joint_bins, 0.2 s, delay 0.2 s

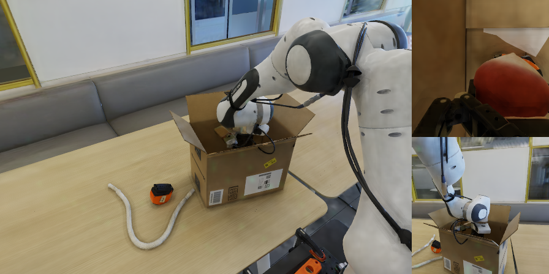R joints -7 31 -5 -115 10 133 85, 538 -98 89, -19 14 -97, 95 -23 -22, 69. Camera -30 429 790, 69 -44 -58, -53 -85 0

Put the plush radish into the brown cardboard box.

128 129 128 128 128 128 128 89
